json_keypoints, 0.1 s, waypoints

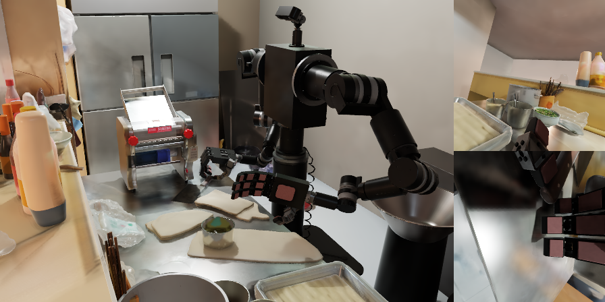R 322 -303 17, 75 55 -36, 58 -81 -4, 25, tips -24 92 160, -27 136 163, -40 133 119, -37 152 94. L 345 486 207, 76 1 -65, -65 0 -76, 122, tips -34 -91 164, 69 -223 214, 65 -250 188, 61 -267 155. Camera 948 1676 922, -32 -88 -34, -94 34 0
{"right": {"points": [231.9, -369.0, 61.2, 308.7, -284.4, 18.3, 334.7, -320.7, 16.6], "thumb": [-23.5, 92.2, 159.8], "index": [-26.8, 135.6, 163.2], "middle": [-39.7, 133.2, 119.1], "ring": [-37.4, 152.5, 94.1]}, "left": {"points": [254.2, 484.8, 285.5, 299.1, 486.4, 153.5, 391.5, 485.8, 261.4], "thumb": [-34.3, -91.0, 164.0], "index": [68.8, -222.9, 214.0], "middle": [65.0, -249.9, 188.5], "ring": [61.1, -266.8, 155.0]}}

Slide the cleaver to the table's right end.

{"right": {"points": [228.8, -367.8, 60.5, 306.7, -284.3, 17.7, 331.8, -320.1, 16.0], "thumb": [-23.7, 92.2, 160.0], "index": [-26.8, 136.1, 163.7], "middle": [-39.6, 133.6, 119.5], "ring": [-37.3, 152.9, 94.5]}, "left": {"index": [68.6, -222.9, 214.0], "ring": [60.7, -266.7, 155.0]}}
